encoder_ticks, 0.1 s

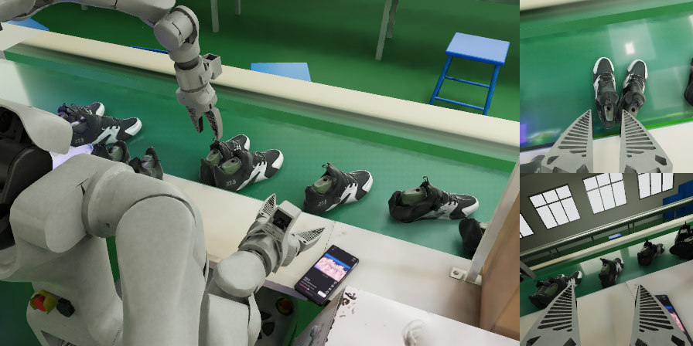R joints -162 -27 16 -164 46 -7 -28, 362 -269 130, 93 -3 -37, -14 -95 -28, 119. L joints -37 18 134 -80 -173 42 42, 587 65 123, 23 -3 -97, -18 -98 -1, 56. Camera -315 -463 833, 71 30 -64, 38 -92 0
206,1738,2227,187,2571,1964,1733,119,1624,2253,3567,1140,84,2531,2530,56

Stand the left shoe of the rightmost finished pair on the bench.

206,1738,2227,187,2571,1964,1733,119,1649,2251,3550,1155,52,2504,2574,58
